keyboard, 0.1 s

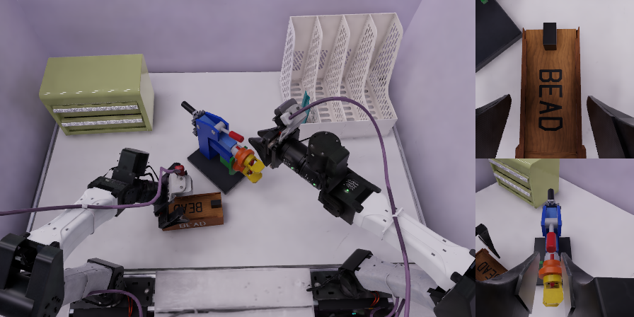R 59 661 448, -69 11 71, 72 -1 70, 26. L -119 864 367, 82 56 12, 12 3 -99, 86. Camera 952, 2 86 51, 100 -2 0

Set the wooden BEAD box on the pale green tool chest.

L> f7 s1 k1
